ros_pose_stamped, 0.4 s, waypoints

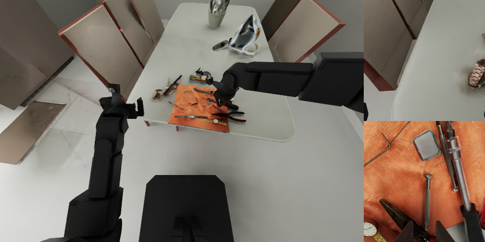R 571 -161 51, 1 0 -100, 72 -69 0, 19. L 540 254 120, 94 7 -33, 3 -99 -13, 99. Base. Camera 219 27 491, 50 0 -87, 0 -100 0
right_pose: {position: {x: 0.5707, y: -0.1614, z: 0.0514}, orientation: {x: 0.919, y: 0.394, z: 0.003, w: 0.001}}
right_gripper: {position: 0.0194}
left_pose: {position: {x: 0.5404, y: 0.2538, z: 0.1203}, orientation: {x: -0.816, y: 0.024, z: -0.574, w: 0.060}}
left_gripper: {position: 0.0994}
base: {forward: 0.0000, left: 0.0000, turn_left: 0.000}

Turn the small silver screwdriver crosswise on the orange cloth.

right_pose: {position: {x: 0.5721, y: -0.1621, z: 0.0375}, orientation: {x: 0.921, y: 0.389, z: 0.004, w: 0.001}}
right_gripper: {position: 0.0205}
left_pose: {position: {x: 0.5404, y: 0.2536, z: 0.1201}, orientation: {x: -0.816, y: 0.024, z: -0.574, w: 0.060}}
base: {forward: -0.0001, left: 0.0000, turn_left: 0.000}
